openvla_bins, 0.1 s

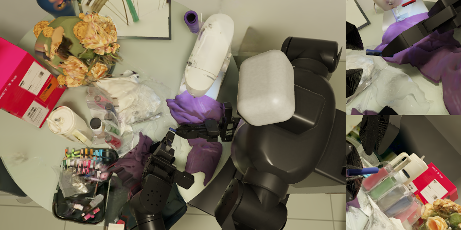R 21 68 1134, -100 2 0, -1 -57 82, 9. L -22 84 1090, 12 -44 89, -53 73 43, 27. Camera 1258, 0 -28 -96

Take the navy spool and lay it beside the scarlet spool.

131 127 128 129 128 128 0 125 130 127 124 132 119 77
